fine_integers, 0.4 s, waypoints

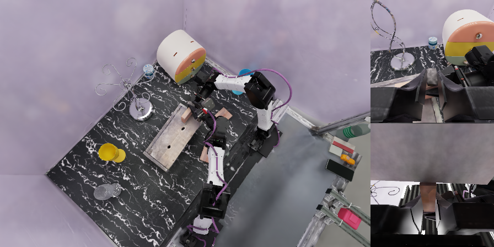R 379 -122 188, -2 100 -8, -100 -2 0, 21. L 381 -128 238, 98 -17 2, -17 -98 1, 22. Camera 207 161 1056, 16 -23 -96, -79 -62 1
37901,-12218,18794,-12846,12546,11879,2073,38075,-12796,23817,21024,-1698,21465,2224

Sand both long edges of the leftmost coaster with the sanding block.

37912,-12218,18802,-12867,12544,11896,0,38496,-6609,22603,23227,974,22857,0
